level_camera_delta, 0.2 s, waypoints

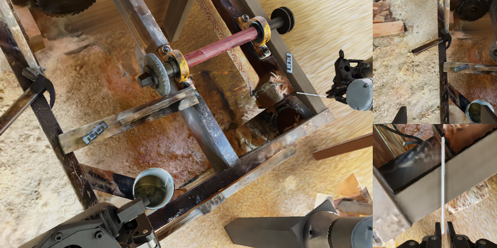R 708 830 397, 0 100 0, 3 0 100, 11. L -31 431 -13, -27 86 43, 86 2 51, 88. Camera 857, 24 93 29, 97 -25 0

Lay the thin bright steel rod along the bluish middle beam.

R500505500500500500501
